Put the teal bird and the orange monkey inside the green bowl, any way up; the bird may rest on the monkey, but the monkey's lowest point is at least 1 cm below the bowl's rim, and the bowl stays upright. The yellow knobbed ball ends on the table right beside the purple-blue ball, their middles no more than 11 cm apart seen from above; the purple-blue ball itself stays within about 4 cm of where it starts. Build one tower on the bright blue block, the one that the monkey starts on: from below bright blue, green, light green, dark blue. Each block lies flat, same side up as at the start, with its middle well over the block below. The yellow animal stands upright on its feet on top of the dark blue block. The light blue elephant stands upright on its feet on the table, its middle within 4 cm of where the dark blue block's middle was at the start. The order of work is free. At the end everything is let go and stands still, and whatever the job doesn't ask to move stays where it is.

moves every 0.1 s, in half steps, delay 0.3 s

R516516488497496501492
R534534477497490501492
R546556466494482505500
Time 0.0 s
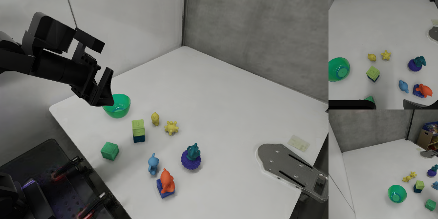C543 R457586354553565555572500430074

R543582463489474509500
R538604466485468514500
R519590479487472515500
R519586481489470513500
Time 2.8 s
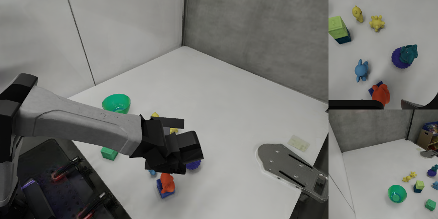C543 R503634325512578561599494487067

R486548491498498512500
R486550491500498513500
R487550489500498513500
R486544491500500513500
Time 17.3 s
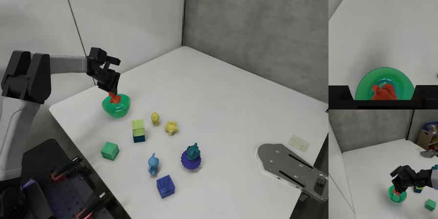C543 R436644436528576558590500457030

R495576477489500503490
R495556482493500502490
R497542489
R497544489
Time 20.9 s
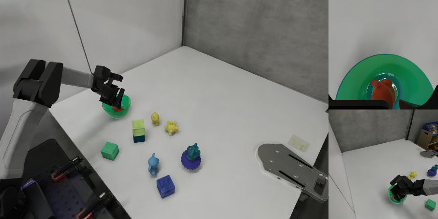C543 R434662430526581552590499457060

R501430437504496499500
R508436433505494497500
R517434434509492497500
R518434430510492495500
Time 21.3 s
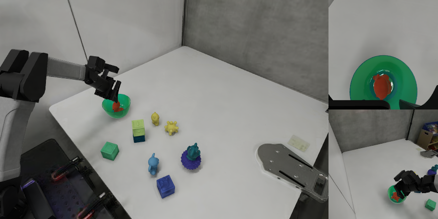C543 R433651424526580554590500457060

R516440455510492495500
R514448454508492494500
R513454445508490494500
R515458427506490495500
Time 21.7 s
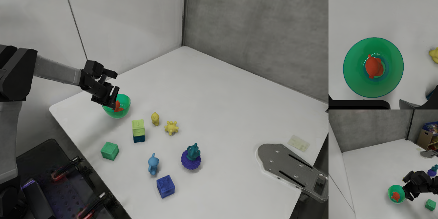C543 R434648410525581554591500458060

R517456453508492494500
R516458455509492492500
R514464448509490492500
R517470428506490494500
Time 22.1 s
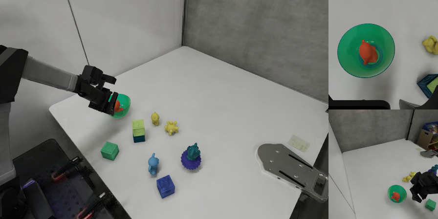C543 R435649399523582553592500460060

R518468451506492494500
R517472453506490494500
R516476449508490494500
R518484430506490494500
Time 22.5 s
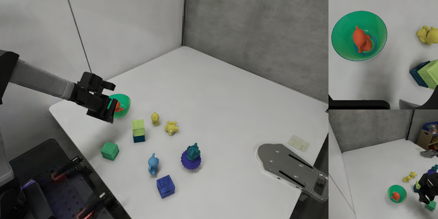C543 R436649387522583552592499462060

R518480451506490494500
R516486457506488494500
R517492459507488492500
R518498449507490492500
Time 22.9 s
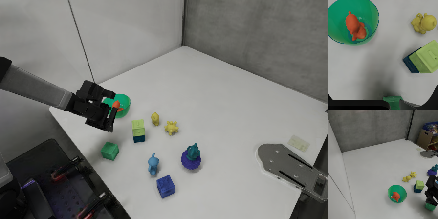C543 R437652376520584551593500463060

R515492465504492493500
R510494480504492495500
R510496495506492494500
R508504494504494495500
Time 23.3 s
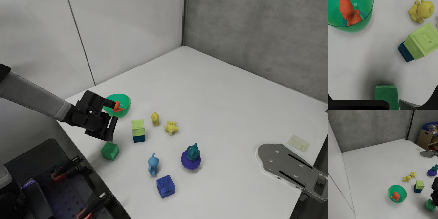C543 R438656366519584550594500466060

R507508492501494498500
R505512491
R505512491
R505512491499496497500
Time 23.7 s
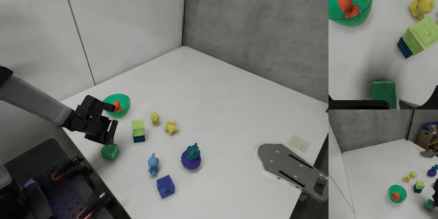C543 R439657365518584551595499468060

R505510491
R507510492499496497500
R506506494
R507502498
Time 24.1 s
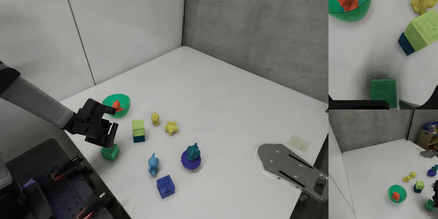C543 R438660364517585550595500469060

R506496500
R506494500
R506494500
R508494501
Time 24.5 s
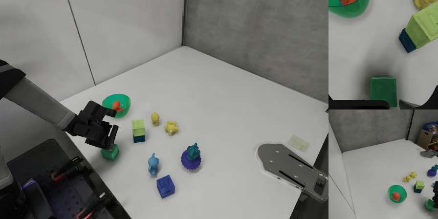C543 R438662363516585549595500469060

R506494502
R505494504
R503494503
R501494503
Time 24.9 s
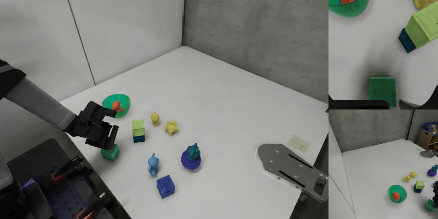C543 R439662363517585550595499470060

R501494503
R501494503
R503494503
R503494503
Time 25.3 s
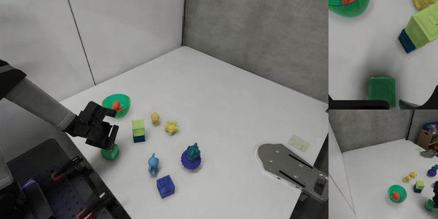C543 R439662363517585550595499470060

R503494503
R501494503
R501496503
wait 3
R501520504499500502513
R501538509499500502513
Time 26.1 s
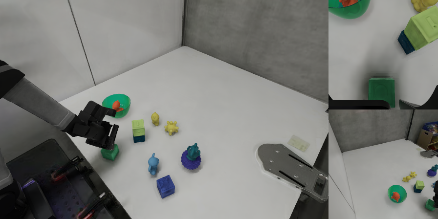C543 R439661363517585551595499470060

R499542504497500503506
R493554496492500506500
R496548501494500505500
R495548503494500505500
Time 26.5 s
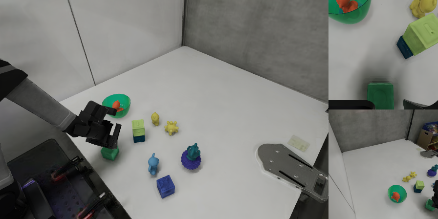C543 R440663365518583552595498470074

R495544503494500505500
R496534505
R499530508
R501528511
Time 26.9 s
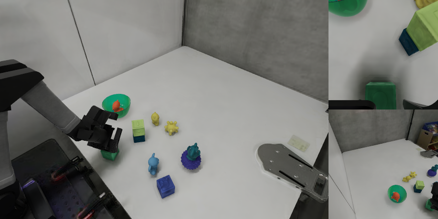C543 R440669364517584551595499470074

R501530511
R500530513
R502528513
R501522511
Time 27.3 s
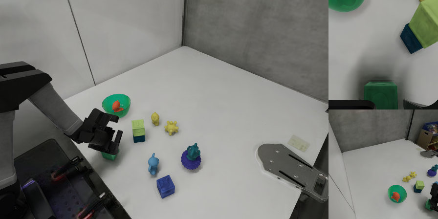C543 R440672364517584551595499470074

R501516509
R501514509
R501512511
R501512511
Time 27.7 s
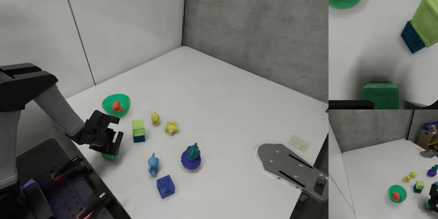C543 R440673365517584551595499470074

R500510506
R497508503
R496504501
hold
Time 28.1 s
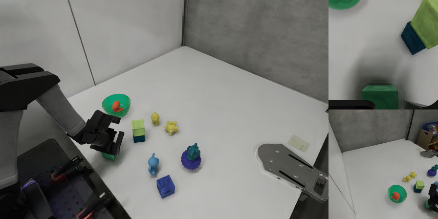C543 R441674366517585551595499470074

hold
hold
hold
hold
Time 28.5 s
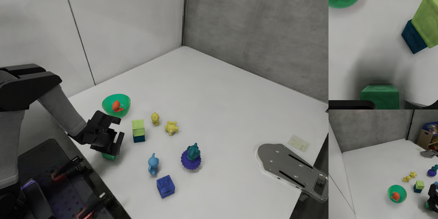C543 R440675366516585550595500470074

hold
R502500501500500500460
R502500501500500500460
R502500501500500500460
R501502498500500500460
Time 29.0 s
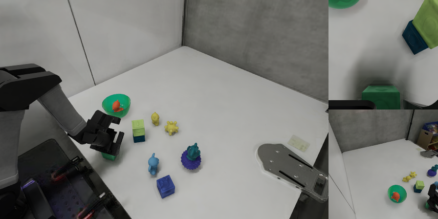C543 R440675366516585550595500470059

R501502498500500500460
R501502498500500500460
R508464509506500495490
R515426519511502493490
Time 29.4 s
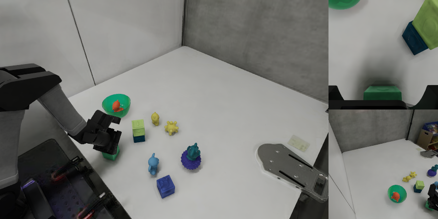C543 R440675366516585551595500470044

R536396505511510491490
R558376497514520488490
R572396479511526491490
R582420465509530492490
R584434461507532492490
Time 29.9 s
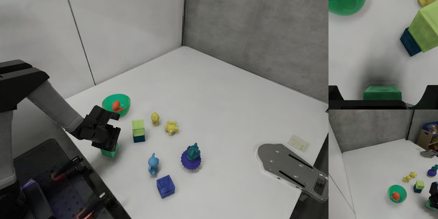C543 R442664366518584551595499468044

R562446471506524494490
R563446472507522492490
R570446465506524494490
R580444454506528494490
